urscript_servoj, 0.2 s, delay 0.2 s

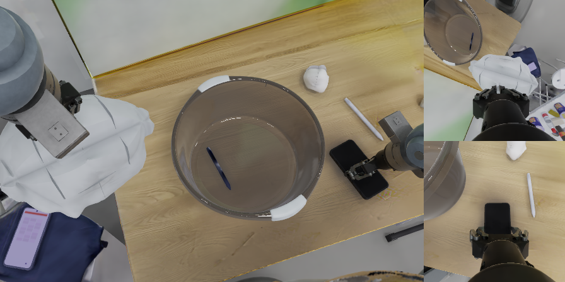R joints -83 -20 2 115 106 -18 12, 298 -436 18, 23 3 -97, 12 -99 -1, 82. L joints 82 54 -71 -106 -25 -18 68, 469 182 410, 32 3 -95, -39 92 -10, 11. Camera 119 63 948, 39 -16 -91, -37 -93 0
servoj([-1.4459, -0.3436, 0.0327, 2.0131, 1.8430, -0.3213, 0.2096]) # right
rq_move(52) # right
servoj([1.4373, 0.9478, -1.2336, -1.8459, -0.4413, -0.3078, 1.1824]) # left
rq_move(229) # left

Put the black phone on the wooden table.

servoj([-1.4699, -0.3117, 0.0563, 1.9981, 1.8229, -0.3308, 0.2225]) # right
rq_move(155) # right
rq_move(255) # left
